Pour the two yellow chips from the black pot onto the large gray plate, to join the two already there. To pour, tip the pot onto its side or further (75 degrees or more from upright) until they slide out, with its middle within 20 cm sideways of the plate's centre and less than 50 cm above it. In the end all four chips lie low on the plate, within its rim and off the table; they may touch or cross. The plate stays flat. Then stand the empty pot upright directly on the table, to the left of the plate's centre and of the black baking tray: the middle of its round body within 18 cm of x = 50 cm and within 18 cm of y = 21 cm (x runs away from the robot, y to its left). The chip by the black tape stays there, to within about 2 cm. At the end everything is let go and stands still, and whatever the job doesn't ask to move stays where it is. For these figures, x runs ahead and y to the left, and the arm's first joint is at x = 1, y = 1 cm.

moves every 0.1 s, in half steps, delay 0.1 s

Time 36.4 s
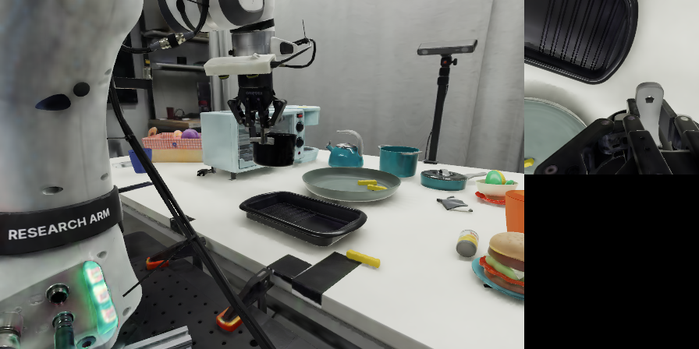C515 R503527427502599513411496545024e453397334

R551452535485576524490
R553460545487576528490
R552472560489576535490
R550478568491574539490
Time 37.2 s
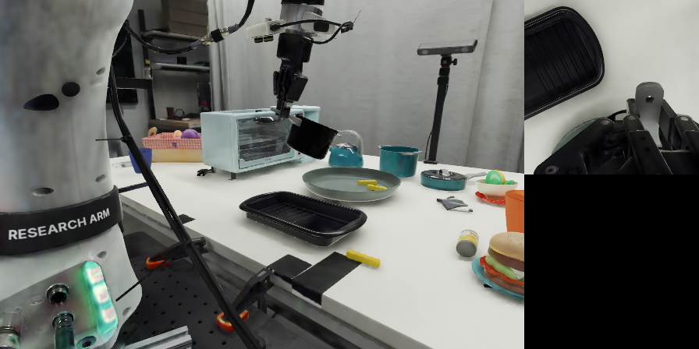C515 R517514436479597509471485595024e462399346

R553492592510566553490
R552492591513564553490
R550494589519562555490
R550494589523560553490
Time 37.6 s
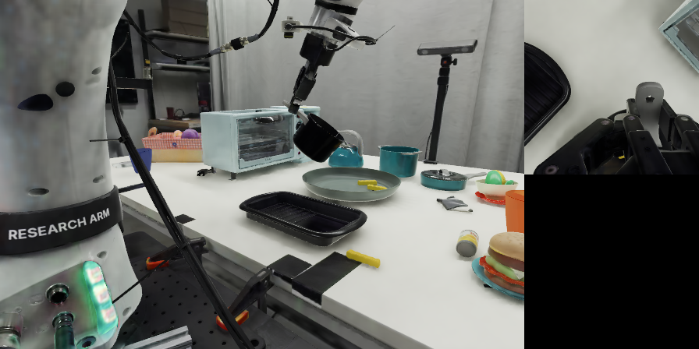C515 R523512447461589525510477597024e471403354

R548496583530556554490
R549496575533554554490
R549496563539550554490
R550494553545546552490
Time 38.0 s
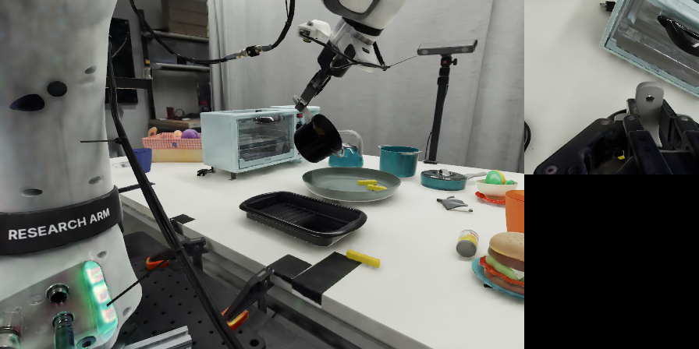C515 R529511458450571550545471585024e479408359

R550494534552540550490
R550494519557538548490
R549496492558528546490
R548496468559520545490
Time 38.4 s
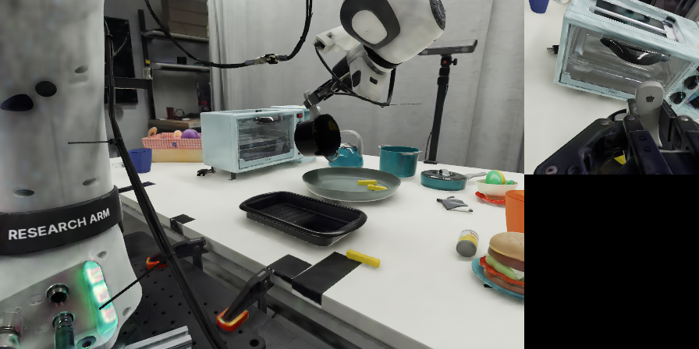C515 R536508462448541575569468565024e487412359

R549500455557512541490
R551502452556510536490
R549508458549506531490
R550512466546504529490
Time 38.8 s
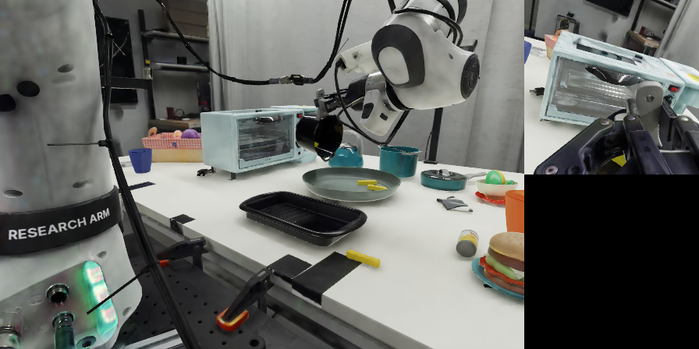C515 R542507453448508585580468552024e499419358

R542514478539504522490
R537516487533504517490
R527514499522504511490
R520510507513502506490
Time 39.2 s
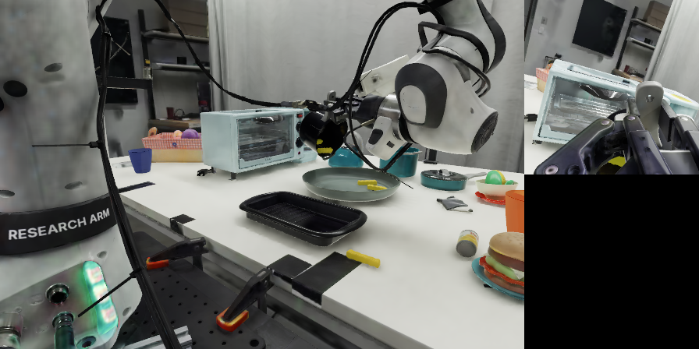C515 R546508447449486585584470545024e508428356

R515506513509502502490
R512504513506504500490
R512504510
R512506508
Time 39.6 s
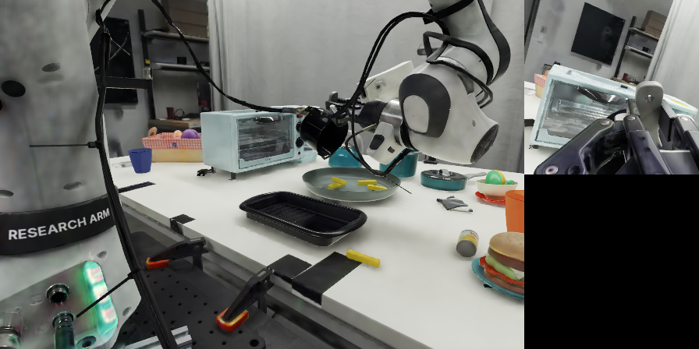C515 R547508447449483584584469545024e511431357

R510508506
R506510505
R503508503
R500504503
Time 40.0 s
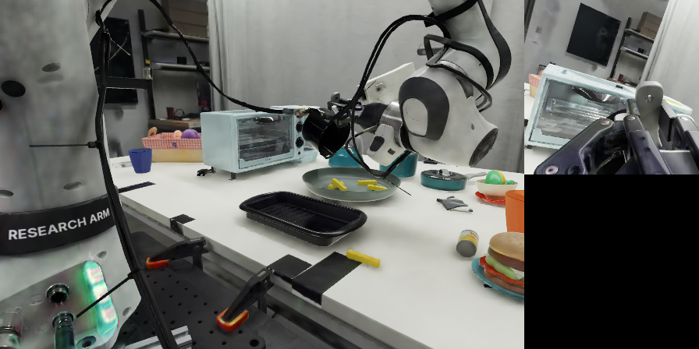C515 R548508448450482585585469543024e511431357

hold
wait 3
R490496512490498494490
R479494524479498488490
R463494550459500474490
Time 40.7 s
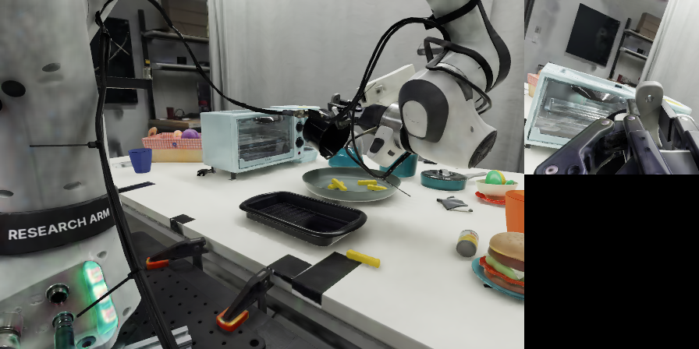C515 R548509449450482585585468543024e510431357

R446494567440500462490
R433494569429498453490
R427494561423496448490
R431498536425490447490
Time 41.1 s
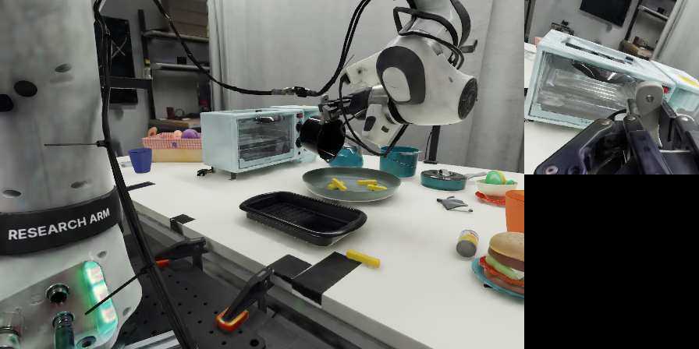C515 R543510461448511585578465552024e501423361

R439504514429484448490
R448510490435478447490
R457516477440472447490
R460516466446468444490
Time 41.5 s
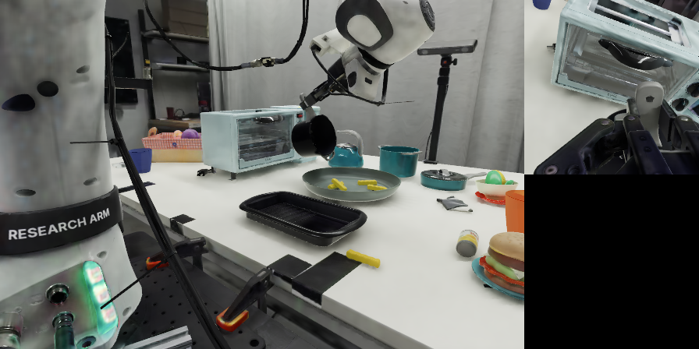C515 R532510468447552567560468573024e486413362

R466514463451464443490
R464510459458458441490
R463508453462454439490
R460508445469452440490
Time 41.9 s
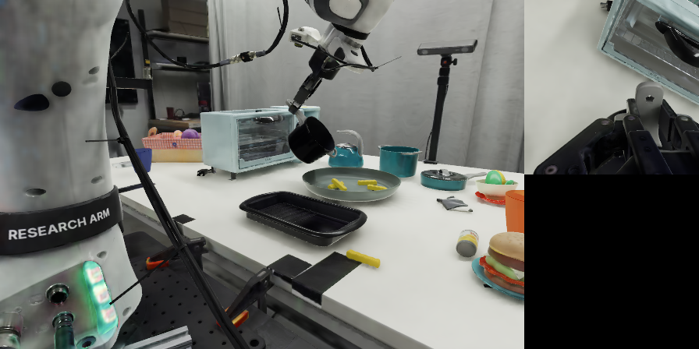C515 R524513463452579539532475591024e478409362

R455508438475448440490
R448512428482446440490
R444512421489442441490
R438514416495436444490
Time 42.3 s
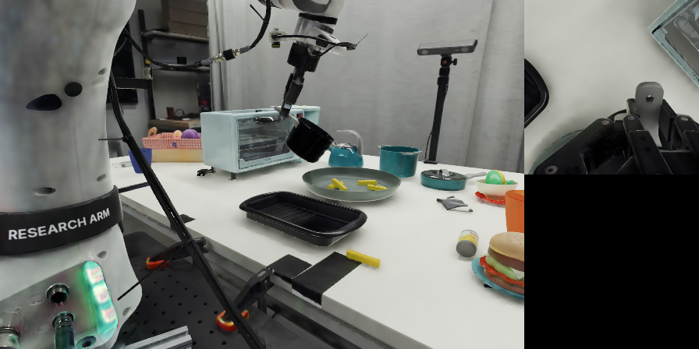C515 R517516457469594515499484599024e470405360

R433516412501432446490
R430520409506428450490
R427524407509424452490
R427530407513422456490
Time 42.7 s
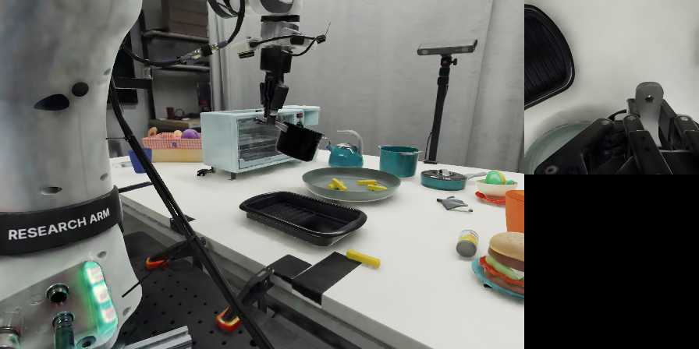C515 R507521448490599505463492592024e462401352

R426532408517420462490
R426540414520418467490
R428544418520416470490
R430554425521414476490
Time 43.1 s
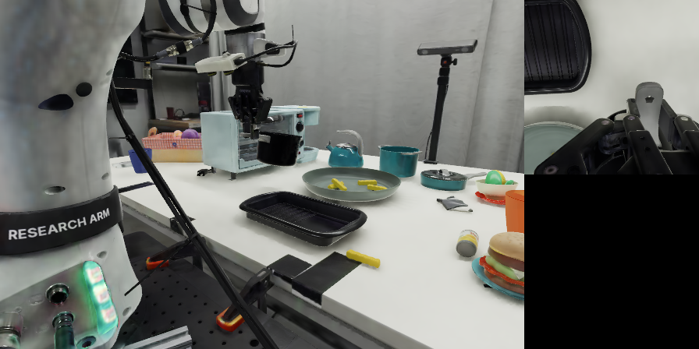C515 R496529437503600509429496571024e455398342

R430562431520412480490
R443574447517422486490
R457582461513436490490
R477574478511458493490
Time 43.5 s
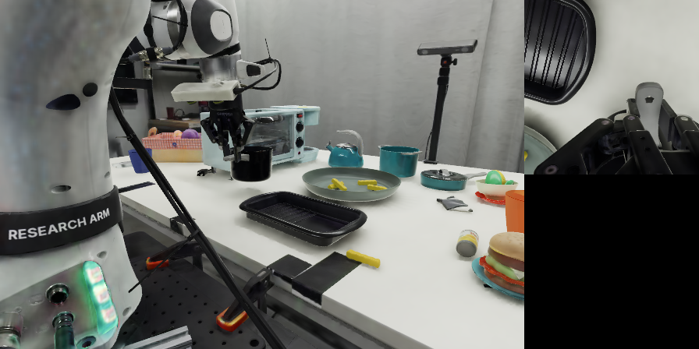C515 R486540427505598517407499537024e453398340

R492566494507476495490
R505546504507486495490
R509530508505492494490
R511514509505494494490
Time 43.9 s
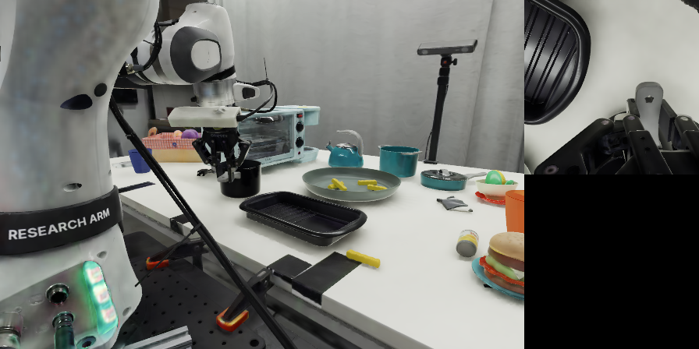C515 R483550424503598520403498525025e456399347

R511506509504494495490
R510504506504496495490
R510504506501496496490
R510504506501496496490
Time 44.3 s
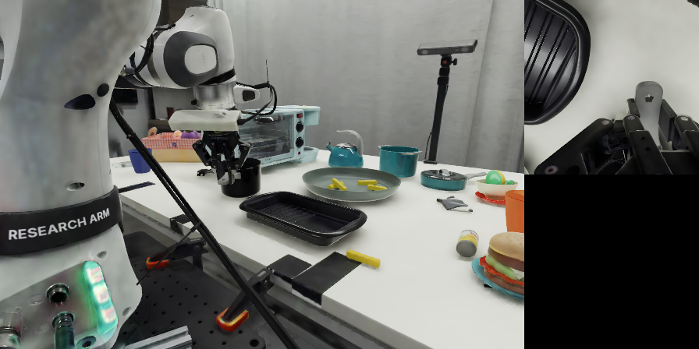C515 R483551425503598521403498525024e456399349

R510504506501496496490
R509502505
R507502504
R505500504
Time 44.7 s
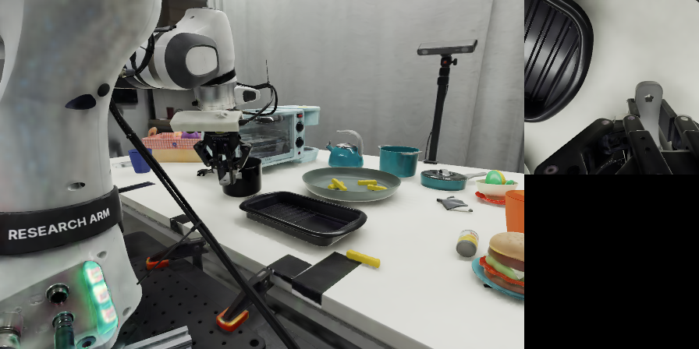C515 R483551425504598521403499524024e456399350

hold
hold
hold
hold
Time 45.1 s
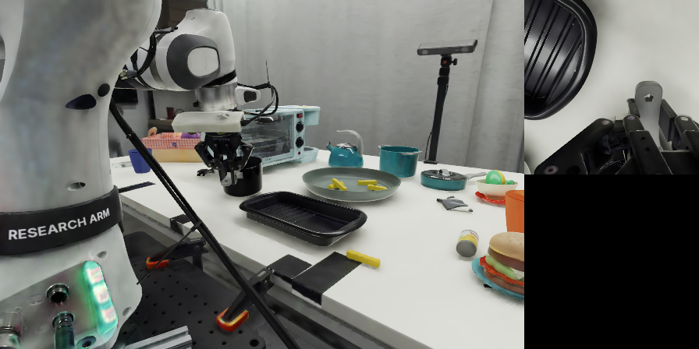C515 R484552426505598521403500523024e456400351

R498498499500500500540
R498498499500500500540
R498480499500502500540
R498462499502502501540
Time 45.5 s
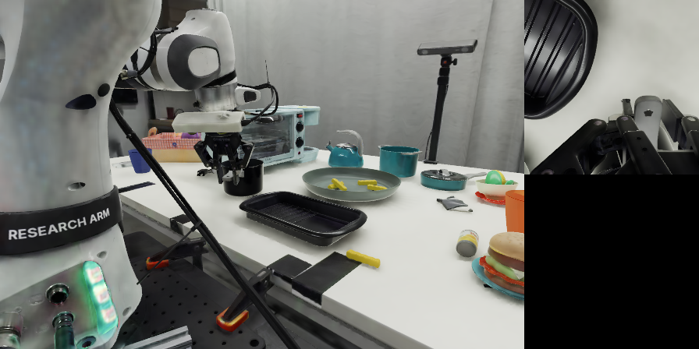C515 R484552426505598521402500522039e456400350

R503430497502502501540
R506400492502504501535
R510378488500504503526
R513366485502502501516
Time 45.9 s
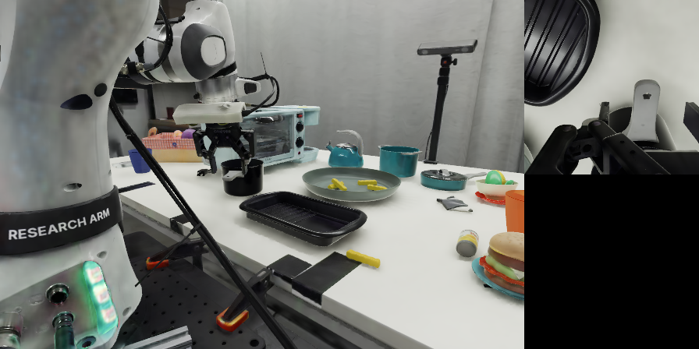C515 R485546427506598521402501522076e456398344

R511382481502502501507
R511404478
R504440477
R500466479
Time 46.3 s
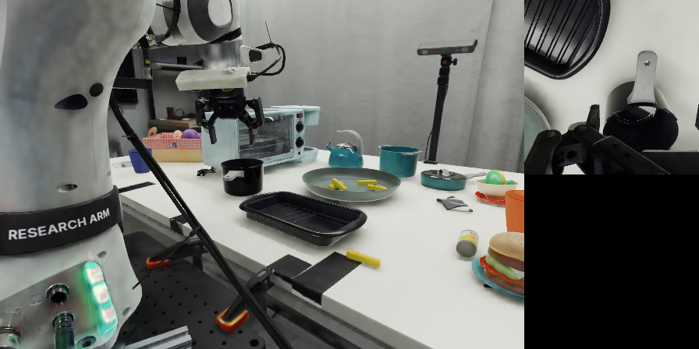C515 R488531427505597523403500522088e452397328

R497482482
R497490482
R497492482
R496490486
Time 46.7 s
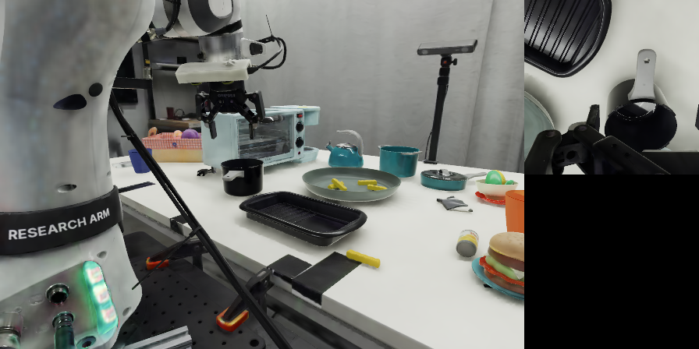C515 R488529426505597523403500523088e451397324

R496490489
R496494492
R497498495
R498502496
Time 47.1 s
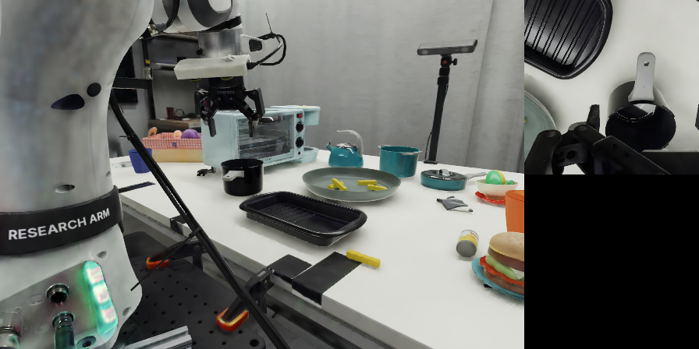C515 R488527425505597522403500523088e450397322

hold
hold
hold
R502502504
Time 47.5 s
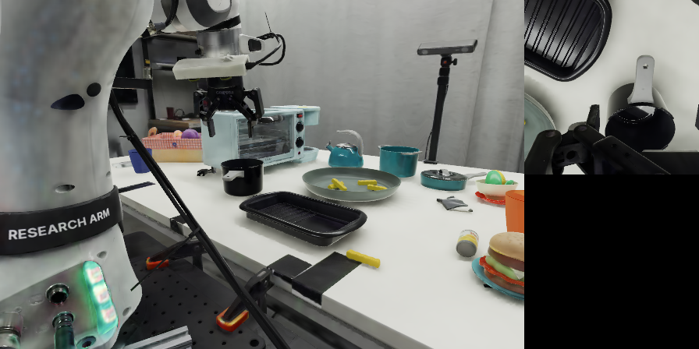C515 R487527424505597522403500523088e449397322

R502502504
R502502504
R502502504
R502502504
R502502504
R502502504
R502502504
R502502504
R502502504
R502500504
R502500504
R502500504
R502500504
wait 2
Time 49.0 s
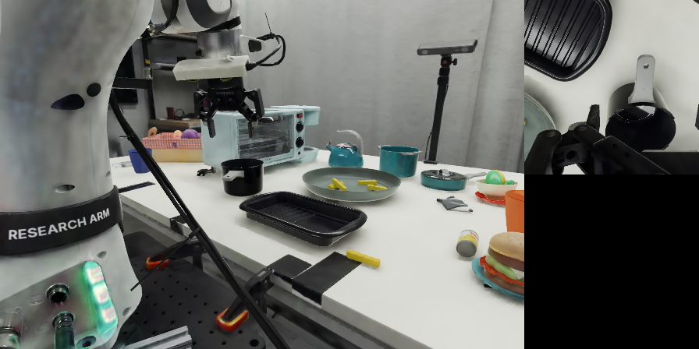C515 R487528425505597522403500523088e450397322

done
